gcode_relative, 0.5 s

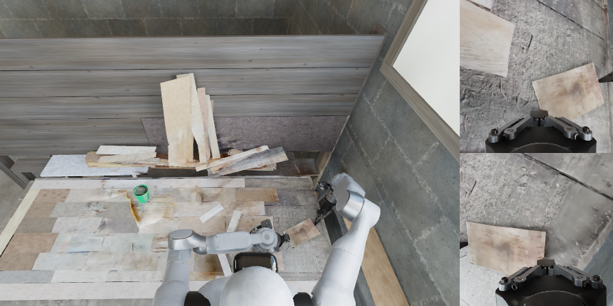R 482 -409 14, -27 26 -93, 45 -82 -35, 0. L 399 -246 6, 32 -50 -80, 11 -82 56, 0. Camera -97 48 1228, 67 0 -74, 0 -100 0

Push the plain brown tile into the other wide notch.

T1 G91 G1 X0.3 Y-0.1 Z7.1 A0.1 B0.1 C-0.1 S0.0
T2 G91 G1 X0.1 Y0.2 Z5.5
